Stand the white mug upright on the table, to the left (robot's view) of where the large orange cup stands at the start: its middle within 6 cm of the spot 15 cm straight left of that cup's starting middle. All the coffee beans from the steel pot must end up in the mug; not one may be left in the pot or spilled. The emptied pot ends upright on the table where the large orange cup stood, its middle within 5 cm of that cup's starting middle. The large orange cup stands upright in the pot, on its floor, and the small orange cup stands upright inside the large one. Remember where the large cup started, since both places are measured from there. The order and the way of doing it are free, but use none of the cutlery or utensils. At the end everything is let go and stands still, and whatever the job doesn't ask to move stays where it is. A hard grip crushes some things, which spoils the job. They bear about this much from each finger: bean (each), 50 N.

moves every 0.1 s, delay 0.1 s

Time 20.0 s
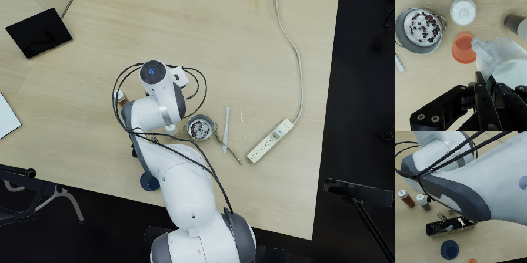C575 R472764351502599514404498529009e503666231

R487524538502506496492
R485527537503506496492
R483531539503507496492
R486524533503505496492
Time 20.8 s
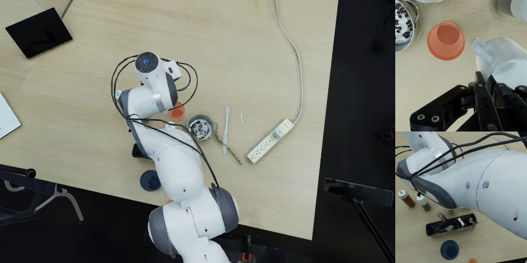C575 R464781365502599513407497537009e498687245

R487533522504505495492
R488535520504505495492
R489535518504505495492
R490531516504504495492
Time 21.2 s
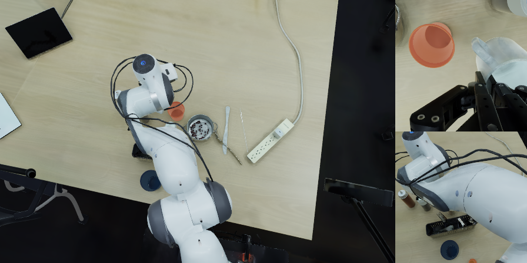C575 R461792368503599512408498540009e495698249

R492527514504504495492
R494522512504503495492
R496518511504503495492
R497515510504503495492
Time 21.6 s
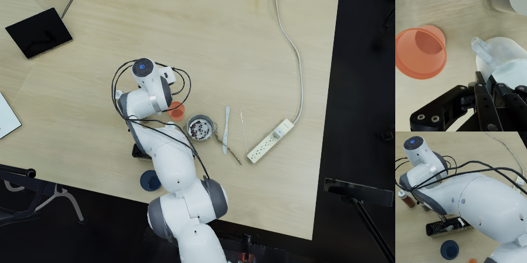C575 R459801370503599512409498542009e494706251

R497512509504503496492
R497509509504502496492
R497508508504502496492
R497508508504502496492
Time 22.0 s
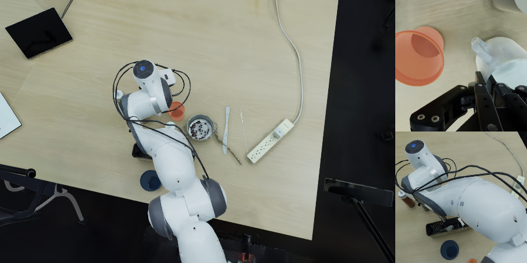C575 R459805370504599512410498543009e494710252

R498509508504502496492
R498509508504502496492
R498506508504501496492
R497503508505501496492
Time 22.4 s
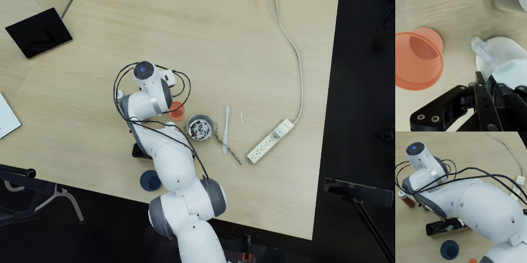C575 R459807370504599511410498543009e494712252

R497501508505501496492
R497500508505501496492
R497500508505501496492
R498500508505501496492
R497500507504501496492
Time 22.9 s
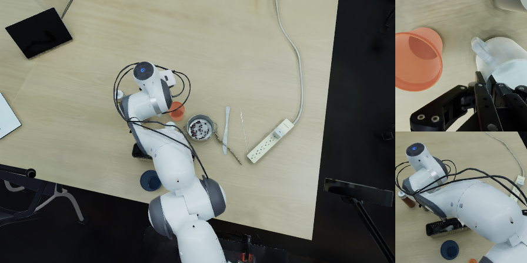C575 R459807371505599513410499543009e493713252

R498501505503501497492
R499501504
R501501503
R503500502
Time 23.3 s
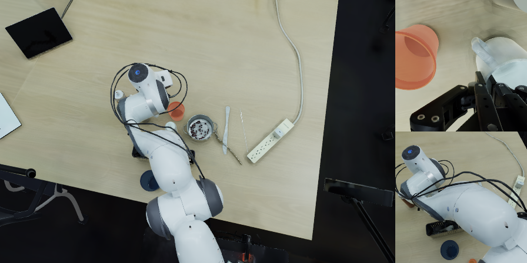C575 R457808372508599515410500544009e492714252

R503500501
hold
hold
hold
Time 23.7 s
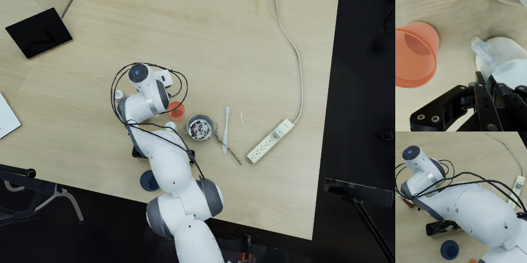C575 R458808373508598516410500544009e492714252

hold
R500500499499500501536
R500500499499500501536
R499500498499500501535
R499502497499500501530
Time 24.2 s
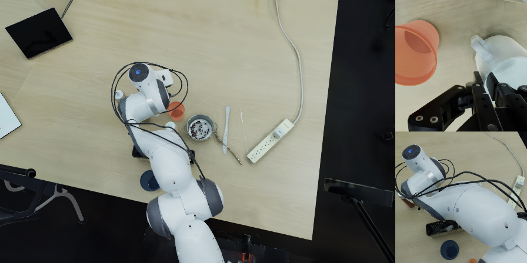C575 R458807373508598516410500544019e492714252

R498494494499500500520
R498484492499500500511
R503473489497495500500
R510465484495491501500
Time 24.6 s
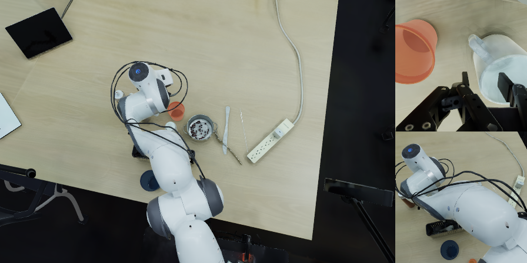C575 R458805374507598517410499544044e492713252

R522468477493485501500
R534473471490480502500
R539481467489477503500
R539486464489475504500
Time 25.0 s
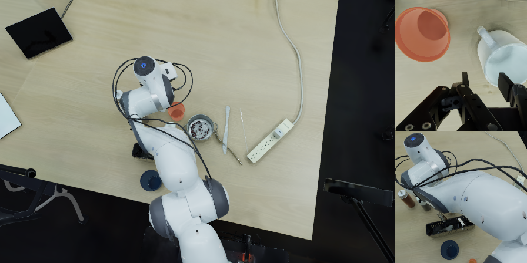C575 R464796372503599514404499529044e497704251

R536490463489475504500
R532492462490475505500
R528492463491477505500
R523492465492480505500
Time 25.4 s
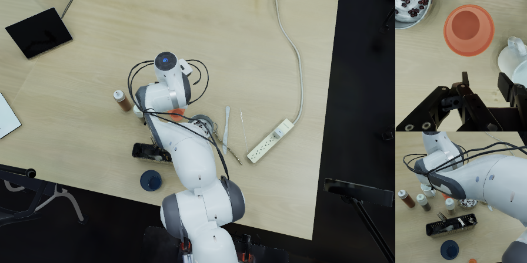C575 R475794368498600508400497509044e505696251

R519492467493483505500
R513493471494487504500
R510494473495490504500
R508495476495492503500
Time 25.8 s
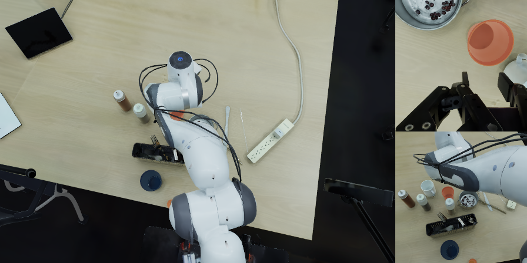C575 R482792364494600503400494493044e511691250

R508495477495493503500
R508495478496494502500
R507495479496495502500
R507495479496495502500
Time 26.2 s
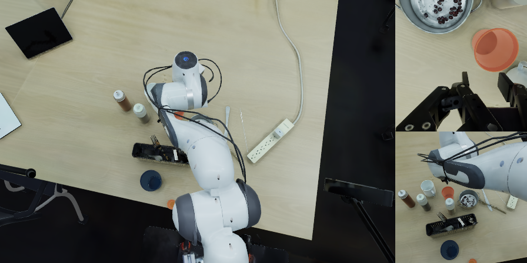C575 R484792362493600501401493488044e513689249

R506495480496496503500
R504496482497497503500
R502496483497498502500
R500497484497498502500
